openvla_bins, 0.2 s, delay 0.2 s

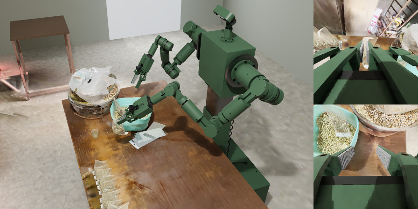R -148 -136 2211, -46 83 30, -44 -51 74, 60. L -202 91 1775, -78 47 42, -14 -78 62, 6. Camera 1314, 0 -83 -56

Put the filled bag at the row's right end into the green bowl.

128 128 128 128 128 128 184 139 98 155 125 158 147 0
